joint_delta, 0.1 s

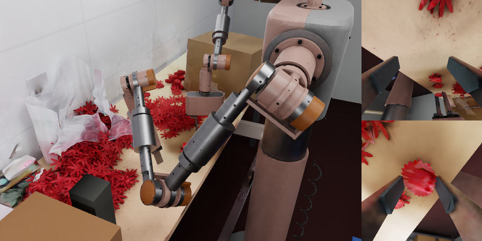R joints 2 106 -29 -89 -86 -61 -11, 321 -15 60, -1 0 -100, -91 -42 1, 49. L joints -120 -73 131 -113 -53 116 -116, 395 258 97, -16 -21 -97, 82 -57 -1, 78. Camera -67 999 775, 37 -76 -53, -90 -44 0

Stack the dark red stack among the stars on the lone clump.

R468494506506467486500498 L500500500500500500500501
